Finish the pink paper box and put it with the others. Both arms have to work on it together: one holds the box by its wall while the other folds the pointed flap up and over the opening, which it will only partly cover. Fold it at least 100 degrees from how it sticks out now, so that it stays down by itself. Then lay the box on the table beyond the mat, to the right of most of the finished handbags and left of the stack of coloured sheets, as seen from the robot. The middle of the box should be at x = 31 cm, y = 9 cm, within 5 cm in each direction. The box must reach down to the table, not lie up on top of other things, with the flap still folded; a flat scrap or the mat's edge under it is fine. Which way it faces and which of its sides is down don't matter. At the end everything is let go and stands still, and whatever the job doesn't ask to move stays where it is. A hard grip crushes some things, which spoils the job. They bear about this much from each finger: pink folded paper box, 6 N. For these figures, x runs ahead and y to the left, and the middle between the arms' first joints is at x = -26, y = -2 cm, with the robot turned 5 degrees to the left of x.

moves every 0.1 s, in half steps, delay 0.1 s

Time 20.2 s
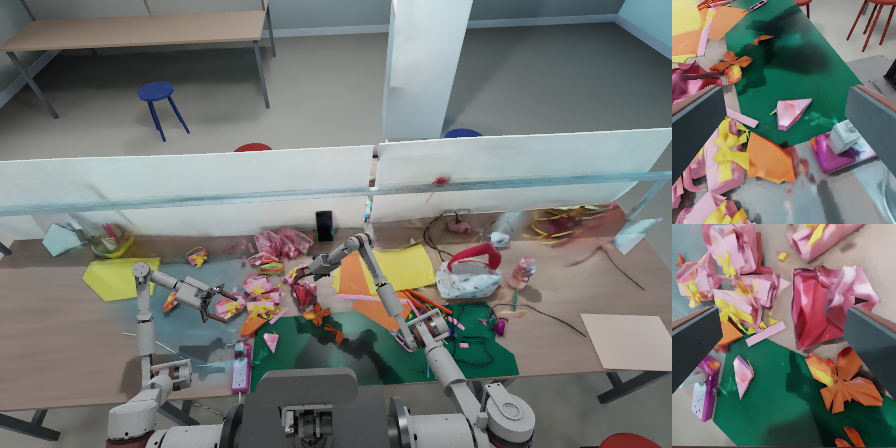C550 R463791426443582509579551534078e558764358 L407782389583552481476503403077e358778329

hold
hold
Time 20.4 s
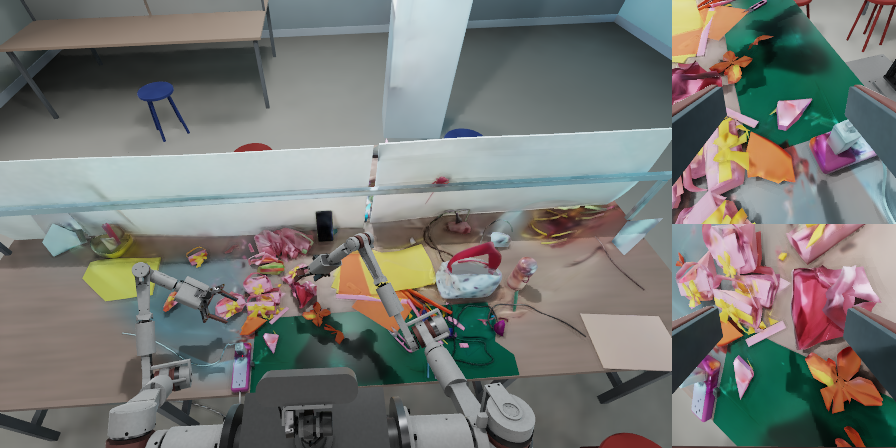C550 R463791426443582509579551534078e558764358 L407782389583552481476503403077e358778329

hold
hold
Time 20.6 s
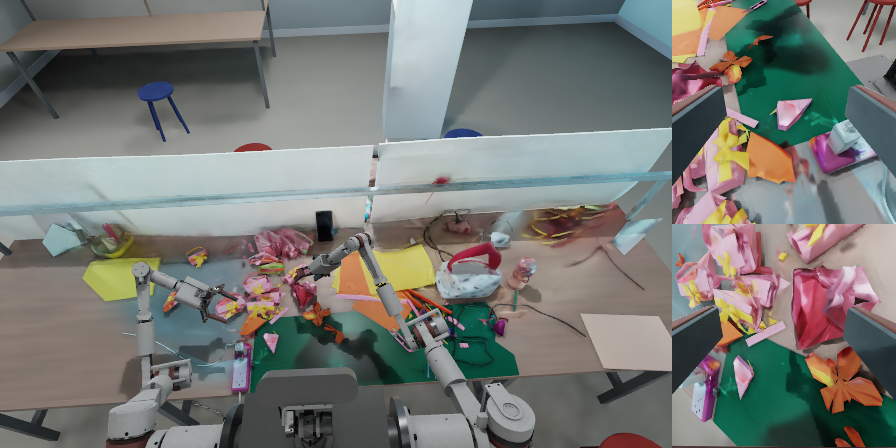C550 R463791426443582509579551534078e558764358 L407782389583552481476503403077e358778329

hold
hold
